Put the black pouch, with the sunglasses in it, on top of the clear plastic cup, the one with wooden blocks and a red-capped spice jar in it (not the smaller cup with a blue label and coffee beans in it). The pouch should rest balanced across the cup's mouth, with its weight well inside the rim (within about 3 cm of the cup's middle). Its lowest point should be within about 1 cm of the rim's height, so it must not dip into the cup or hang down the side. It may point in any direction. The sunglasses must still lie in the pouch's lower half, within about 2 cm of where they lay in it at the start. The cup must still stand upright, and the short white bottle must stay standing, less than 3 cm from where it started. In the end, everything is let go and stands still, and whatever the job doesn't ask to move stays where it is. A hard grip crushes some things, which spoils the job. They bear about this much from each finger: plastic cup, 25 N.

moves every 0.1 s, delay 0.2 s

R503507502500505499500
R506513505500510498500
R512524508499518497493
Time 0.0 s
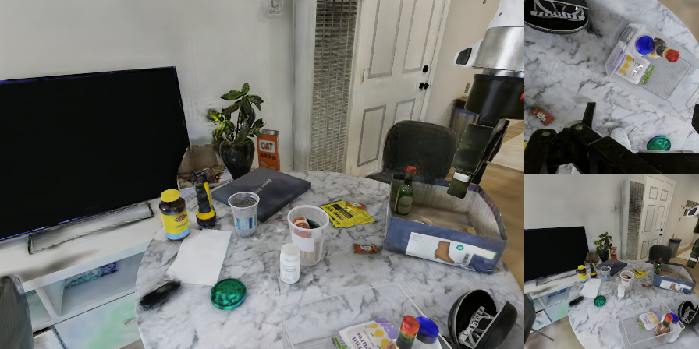C527 R576560343487599493428486432088e681468281

R515532512500524497493
R518537514500527496490
R518538514500529496500
R518538513499530496492
R517537513499530497500
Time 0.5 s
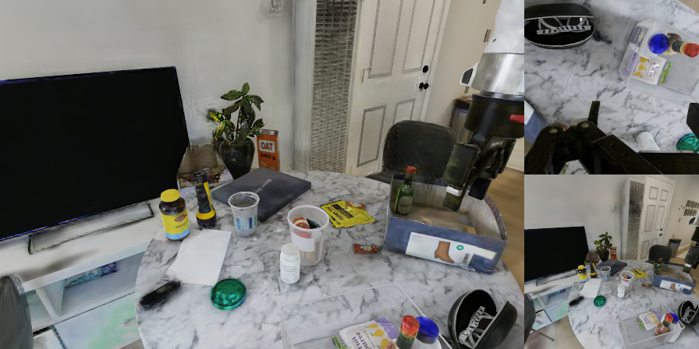C527 R580568346490599495414489449079e678467281

R517537513499531497492
R517537513499531497500
R517538512499531496492
R517538512499530496500
R516538512499530496493
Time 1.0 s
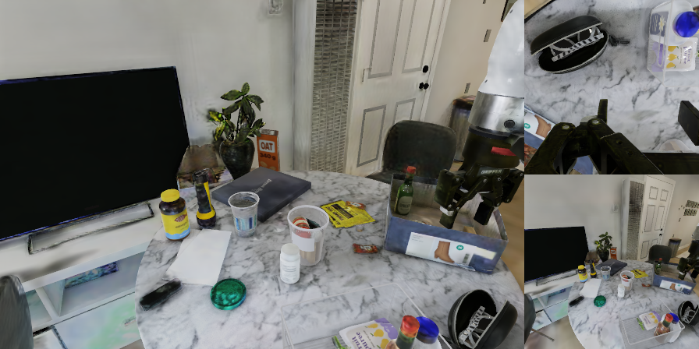C527 R587582351494600497402493483068e671465280

R516538513499530496500
R516538513499530496492
R517539512499530496500
R516539511498531496492
R516539510498531496500
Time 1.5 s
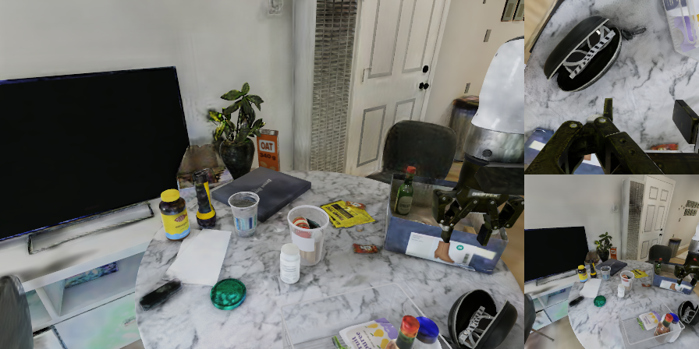C527 R594595356498600498402499518057e660462285

R514540507498531496493
R513540505498530496500
R511539502498528497492
R510536500499525497500
R508531499499522497500
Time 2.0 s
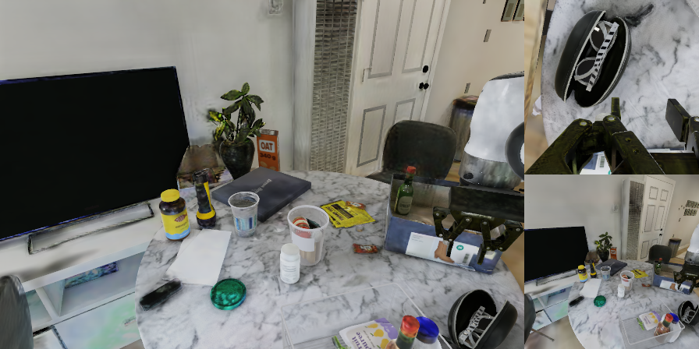C527 R600608359502600496414504551047e649459297

R506521499499515497500
R505517499500512498500
R503513500500511498500
R502512500501510498500
R503512500500509498500
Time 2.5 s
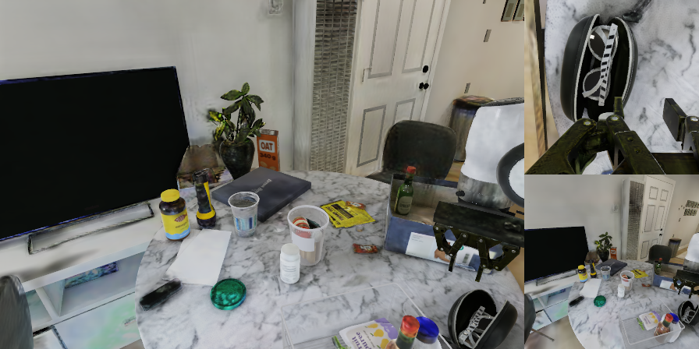C527 R602618359503600493428507569043e642459309

R503511500500509498500
R503511500500508498500
R502511500500508499500
R501508500500507499500
R500506501501505499500
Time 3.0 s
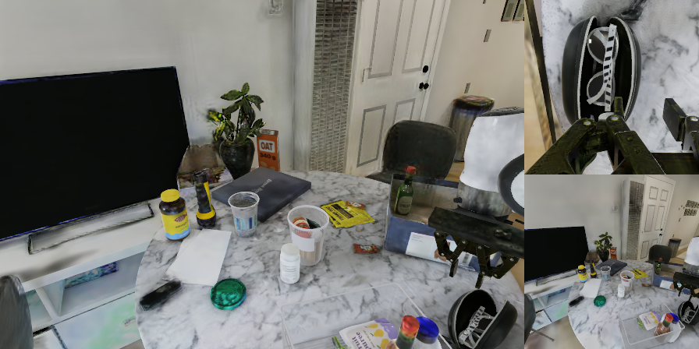C527 R604622358505600493435509576043e639460314

R499503501501503499500
R499501502
R499500502
R499500503
R499500502
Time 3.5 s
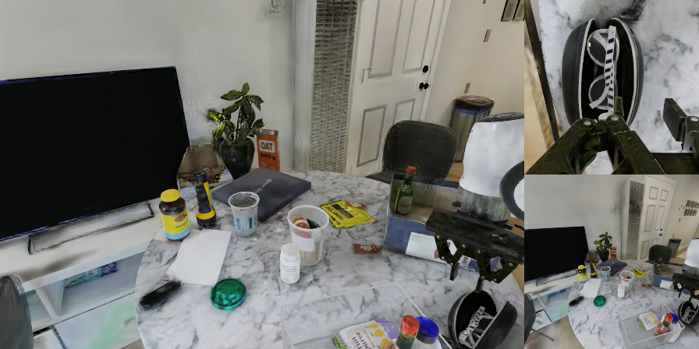C527 R604623358505600492438509578043e639461317

hold
hold
hold
hold
hold
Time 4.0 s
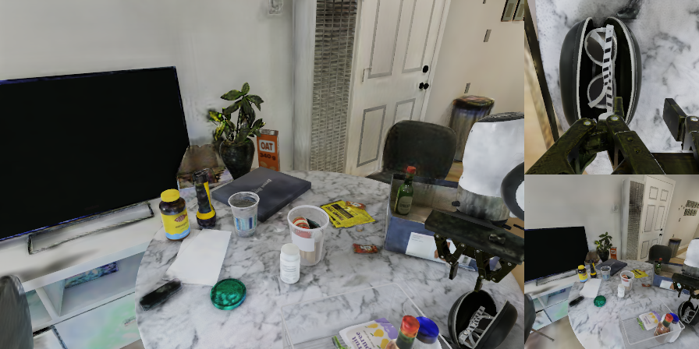C527 R604623358505600493439509579043e638461317

hold
R502508500500501500500
R504515499500503500500
R504526498499503500500
R504534495
R503536494498502501490
R501536495497502501490
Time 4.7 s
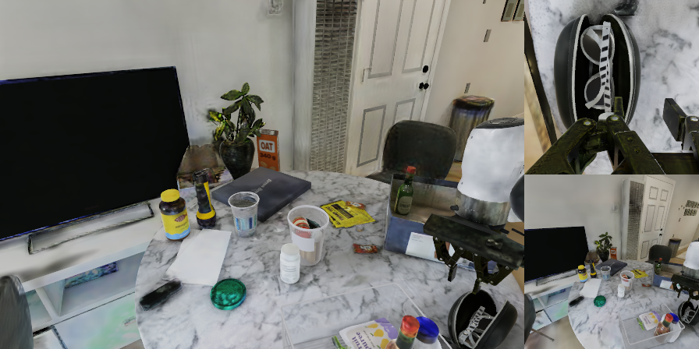C527 R604627359506600495440508579043e638462323

R499532495498502501485
R497527497498501500494
R497522498499500499492
R498518499
R499515501
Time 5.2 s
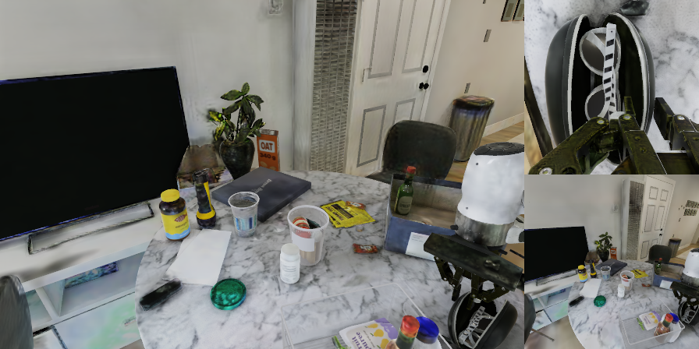C527 R606638357504600492441509580026e633469341

R500513501
R500510501
R501508501
R501506501
R501505501
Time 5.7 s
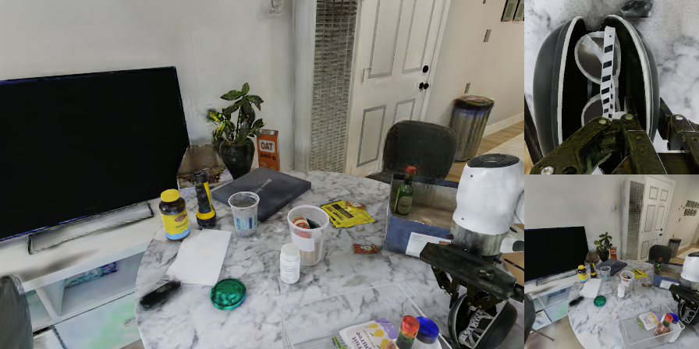C527 R605643356505600492441510580023e627473345

R500503501501500500495
R500502501501500500495
R500501501501500500478
R501501501501500500483
R501500501501500500484
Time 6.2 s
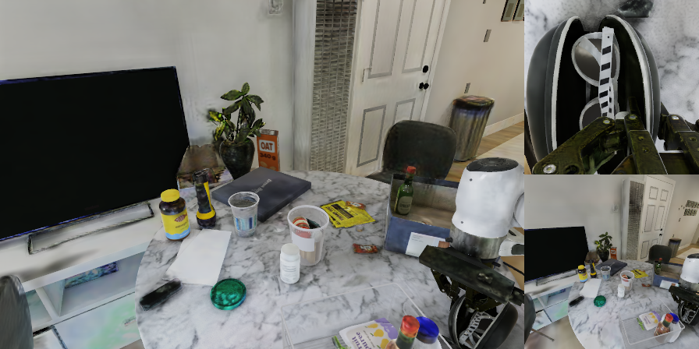C527 R605644356505600492441509580017e625475346

R501500501501500500485
R500493500501500500485
R499486498
R499473498e536477482
R500461498e548467467
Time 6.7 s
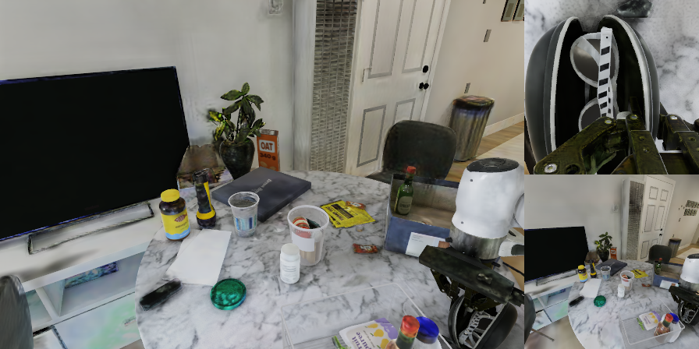C527 R605644357504600493441509580016e625474345

R506447507
R515437515502500497490
R518427521502498496490e520458375
R517419523502497495490e512466357
R516432516502496496490e506475374
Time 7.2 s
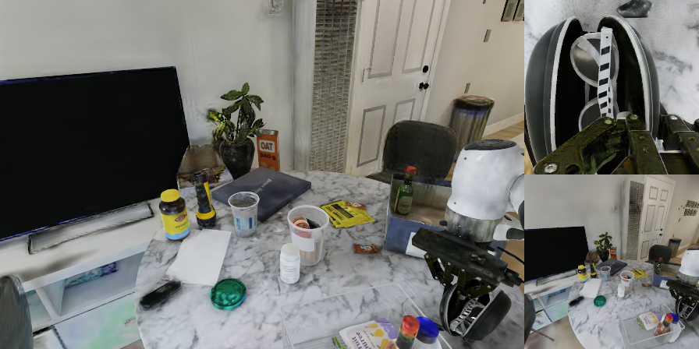C527 R599634358501600491443508582015e636468338

R502426518502496497490e507484382
R488424522503496499490
R472432528502496499490
R459440529501497500490
R455457526
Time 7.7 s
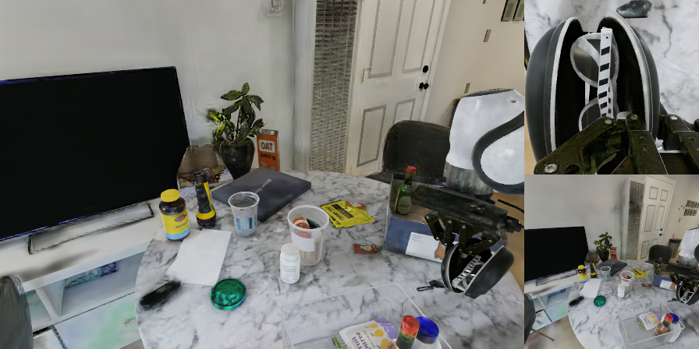C527 R599612367505600493443508582015e639460309

R456471523
R460482522497499499490
R471491515496500499490
R469496515496500499490
R467497517496500499490
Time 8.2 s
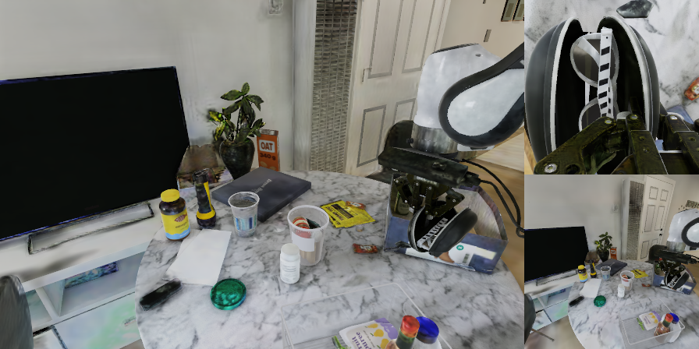C527 R583598378504600498441504581015e639460305

R461497520496500499490
R468497515496500500490
R466499516495500500490
R465500518496500500490
R460500521496500499490
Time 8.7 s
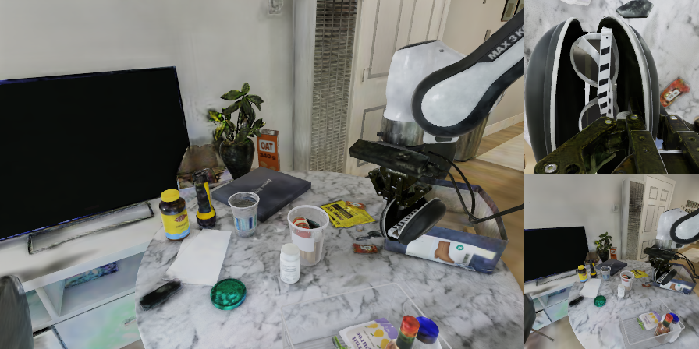C527 R571596385503600498441504581015e637461318

R467500516496500500490
R465501517495500500490
R463502518496500500490
R459502520497500499490
R466502515496500499490
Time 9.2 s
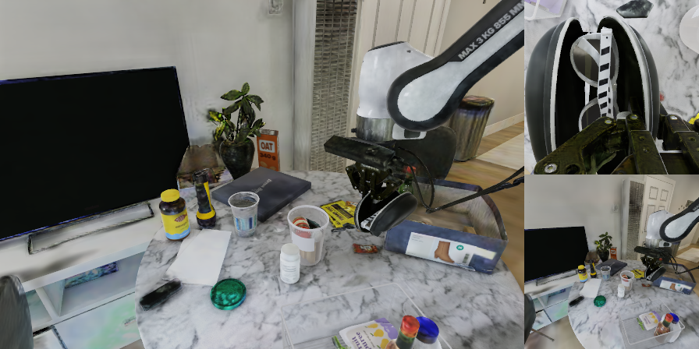C527 R560597393502600498441503581015e636465333

R466504516496500499490
R465504519497500499490
R461504524497500499490
R468503518497500498490
R466504519497500498490
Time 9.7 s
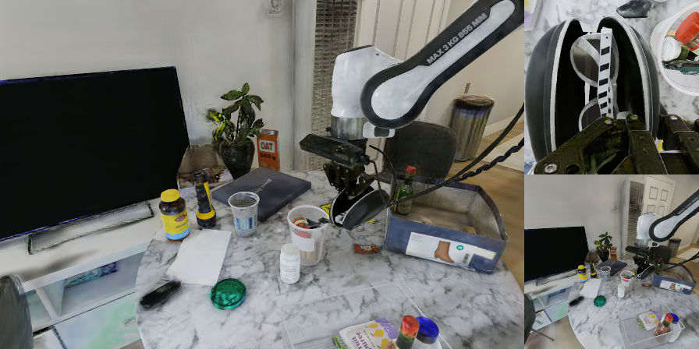C527 R547598400502600498441503581015e632472346

R465505521497500498490
R462505523
R468504519
R471505517e478525516
R475504515e479522512
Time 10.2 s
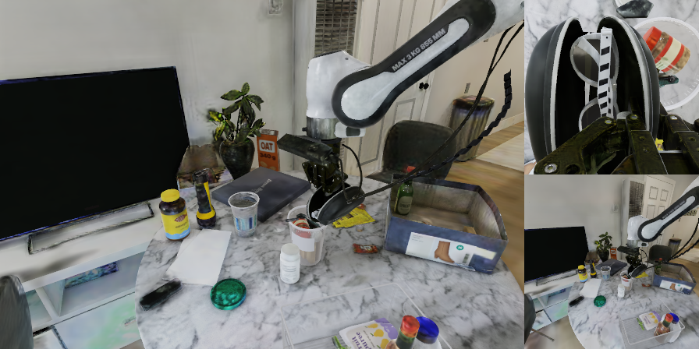C527 R535600408502600498441503581015e626480355

R478502513
R480500509
R483499507497498499490
R486498506
R489498505
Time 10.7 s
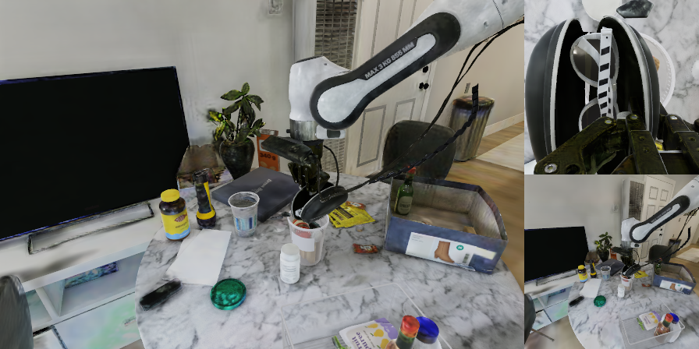C527 R527603414502600497442503582015e620488359

R490498505
R491498504
R491498504498498499490
R493498502498498499490
R496497500498498499490
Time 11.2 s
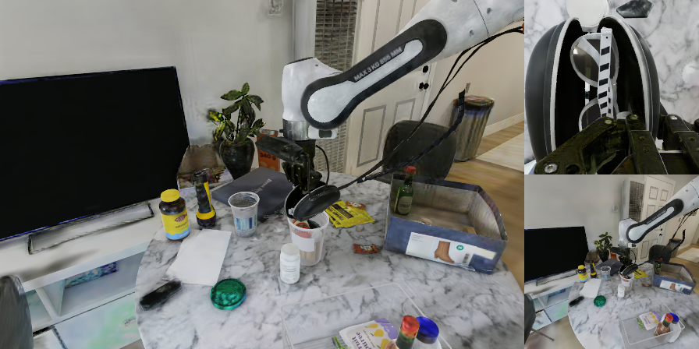C527 R523604417502600497442503582015e617492361

R498496498498498499490
R499496497498498499490
R500495497498498498490
R500495497498498498490
R499496497498498499490
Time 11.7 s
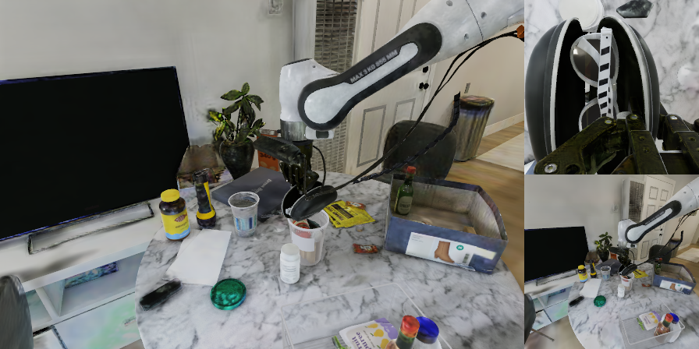C527 R522604418502600497443503582015e616493362

R499497498
R500499498
hold
hold
hold
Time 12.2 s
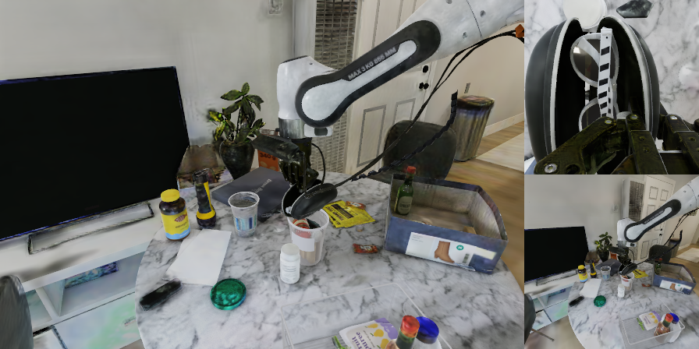C527 R522603418504600497441505581015e616493362

hold
hold
hold
hold
hold
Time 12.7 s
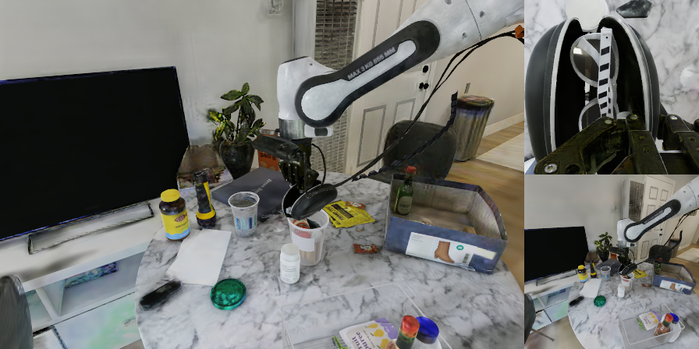C527 R522603417503600496441505581015e615494362

hold
R503506499
R506512498499500499490
R506516498
R505518497
R503516497
R501513498
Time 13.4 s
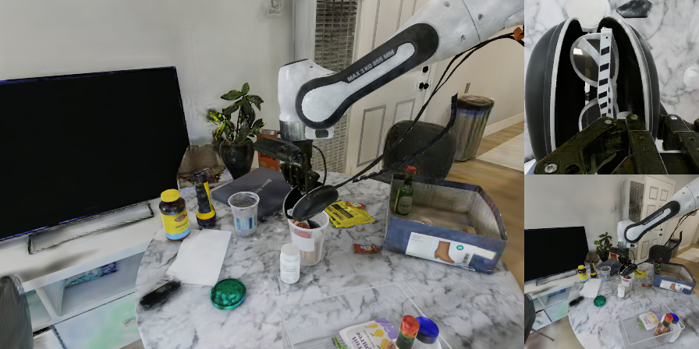C527 R523605417504600495441507581015e615494362

R500509499
R499507500
R498505501502499501514
R498503501502499501508
R498500501502499501513
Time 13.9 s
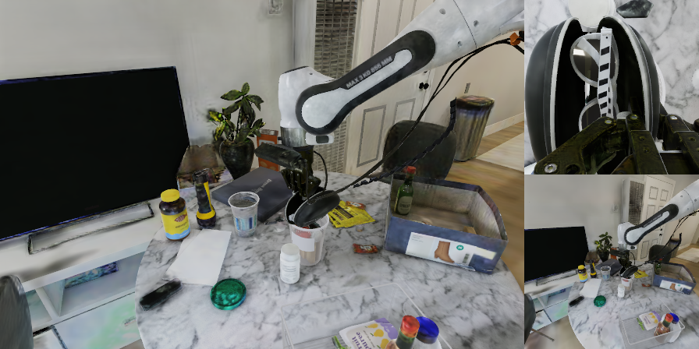C527 R524608416505600493442509581015e615496363

R498498502502500501505
R498490502502500501508
R498482502
R498470502502500501511
R499460501501500501508
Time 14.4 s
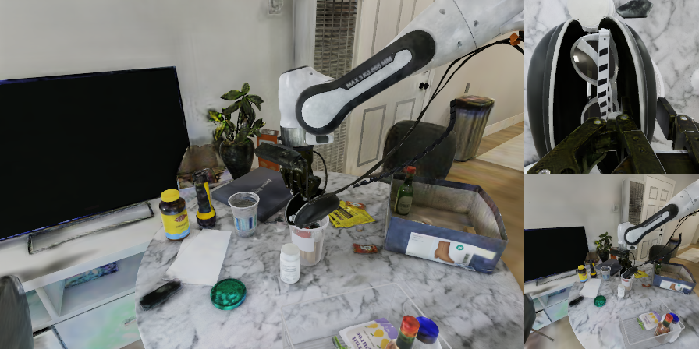C527 R523608417504600493441508581031e615495363

R500448499501500500516
R503440498500500499509
R504437497500499499528
R504437496499499499520
R505445496499500499536e504481483
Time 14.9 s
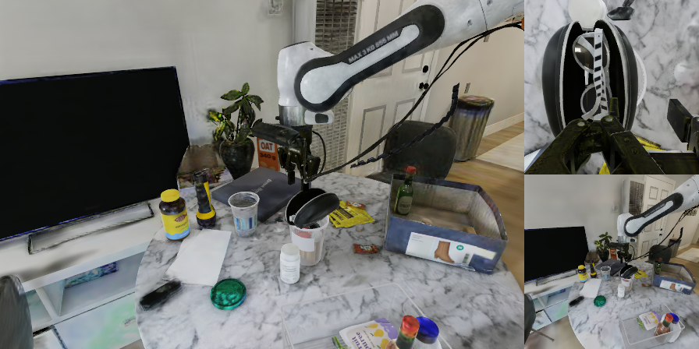C527 R522593418503600495441505581051e617491360

R505453496499500499526e502485485
R505471497500500499516
R504485497500500498507
R504496497
R504500498
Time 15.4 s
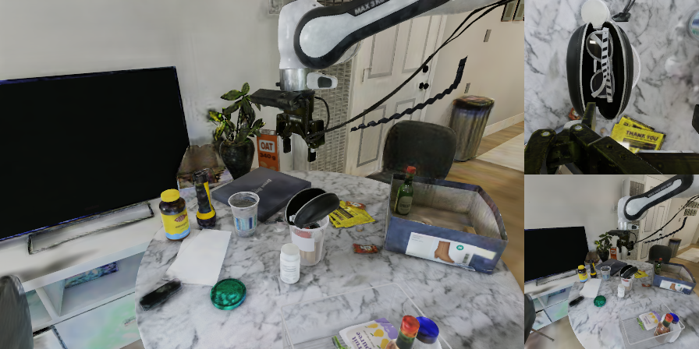C527 R522575418502600495441505580088e619485356

R503500498
R503500498
R502499499
R501498499
R500498500
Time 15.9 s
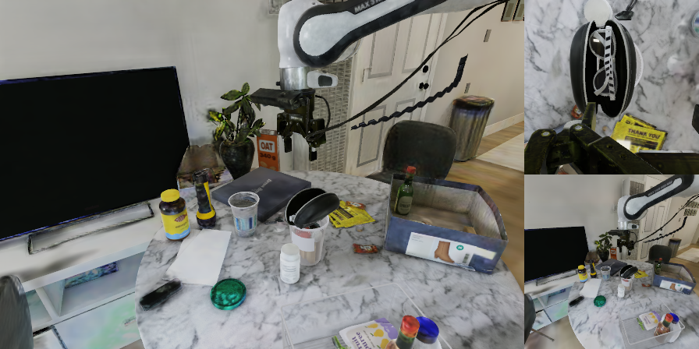C527 R522575418503600495441506580088e618485355

hold
hold
hold
hold
hold
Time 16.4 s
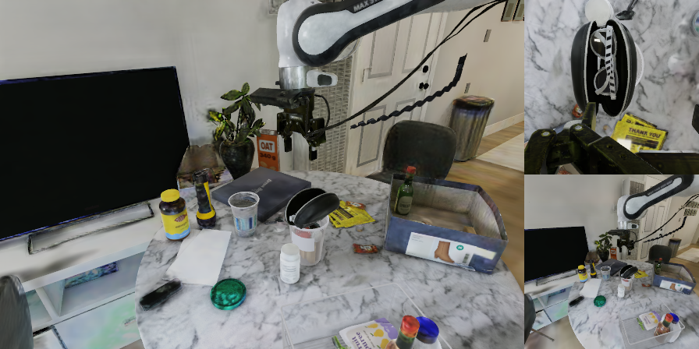C527 R522574417504600495441507580088e618485355

hold
hold
hold
hold
hold
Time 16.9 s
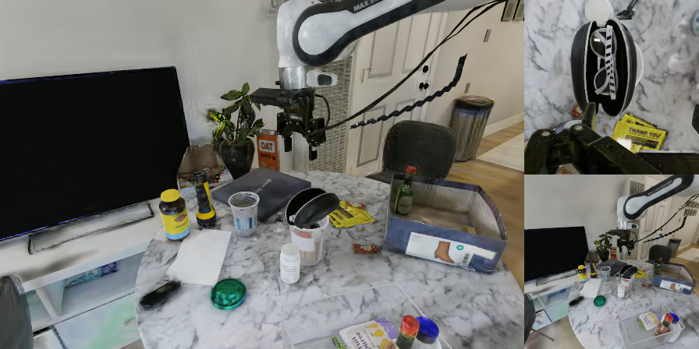C527 R522574418504600495441507580088e618485355

hold
hold
hold
hold
hold
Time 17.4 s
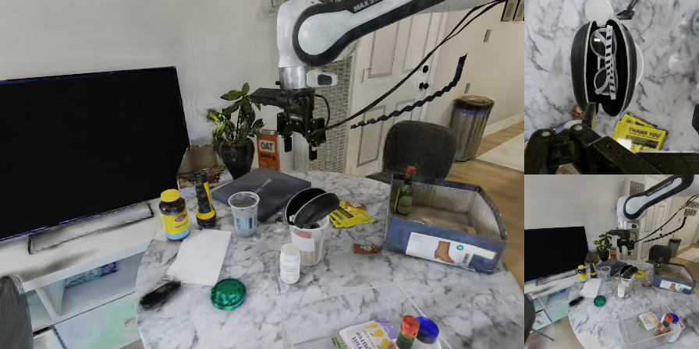C527 R522574418504600495441507580088e618485355

done
